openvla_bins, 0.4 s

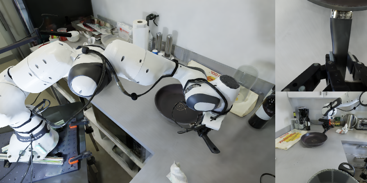R 316 205 801, 1 70 71, 96 -21 20, 26. Camera 779, 0 -72 -70

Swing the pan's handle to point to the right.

128 128 128 128 128 129 178
